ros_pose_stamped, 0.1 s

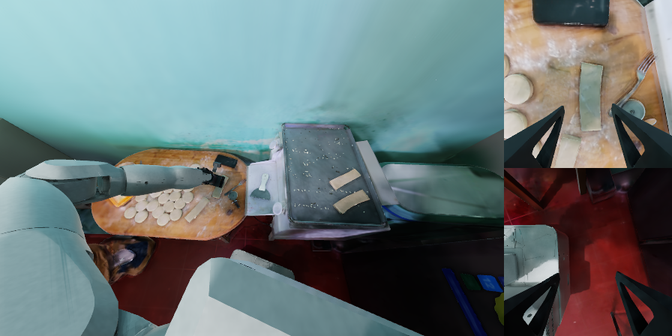R 43 -382 -237, 35 0 -94, 0 -100 0, 89. L 471 425 78, 34 1 -94, 4 -100 0, 74. Base. Head 18 58. Camera 141 73 925, 50 18 -85, 33 -94 -1
right_pose: {position: {x: 0.0427, y: -0.3816, z: -0.2374}, orientation: {x: 0.984, y: -0.002, z: 0.177, w: 0.001}}
right_gripper: {position: 0.0891}
left_pose: {position: {x: 0.4706, y: 0.4247, z: 0.0781}, orientation: {x: -0.985, y: -0.020, z: -0.173, w: 0.003}}
left_gripper: {position: 0.0744}
base: {forward: 0.0000, left: 0.0000, turn_left: 0.000}
head: {pan: 0.314, tilt: 1.017}

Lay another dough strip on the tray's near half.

right_pose: {position: {x: 0.0426, y: -0.3815, z: -0.2375}, orientation: {x: 0.984, y: -0.002, z: 0.177, w: 0.000}}
right_gripper: {position: 0.0890}
left_pose: {position: {x: 0.4705, y: 0.4254, z: 0.0739}, orientation: {x: -0.985, y: -0.020, z: -0.174, w: 0.003}}
left_gripper: {position: 0.0752}
head: {pan: 0.313, tilt: 1.019}
